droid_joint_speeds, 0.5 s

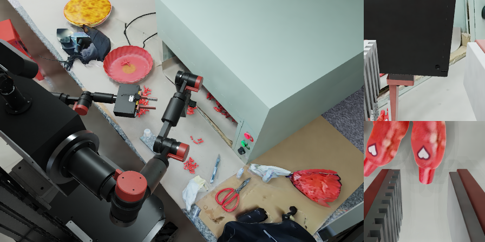R joints 154 -103 -99 -35 1 89 79, 548 -147 37, 18 3 -98, -88 -44 -17, 17. L joints -92 -88 149 -91 -8 1 13, 427 -66 152, 50 -86 -1, -86 -50 -14, 33. Camera -122 -639 1248, 43 33 -84, 61 -79 0

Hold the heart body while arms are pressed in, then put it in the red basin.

[0.00, 0.00, 0.00, 0.04, 0.00, -0.05, 0.00, 0.75, 0.00, 0.00, 0.00, 0.00, 0.00, 0.00, 0.00, 0.52]
